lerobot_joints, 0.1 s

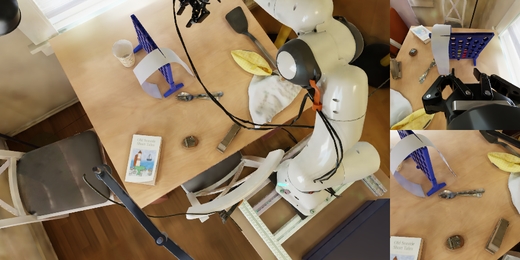R joints -23 42 15 -76 31 108 70, 723 2 249, 3 64 -76, 100 -5 0, 61. Camera 161 366 1236, 19 -13 -97, -60 -80 -1
{"j1.pos": -22.6, "j2.pos": 41.6, "j3.pos": 14.8, "j4.pos": -76.3, "j5.pos": 30.9, "j6.pos": 108.4, "j7.pos": 70.2, "grip.pos": 69}

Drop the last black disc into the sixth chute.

{"j1.pos": -22.6, "j2.pos": 40.9, "j3.pos": 14.8, "j4.pos": -77.8, "j5.pos": 30.8, "j6.pos": 108.9, "j7.pos": 70.2, "grip.pos": 68}
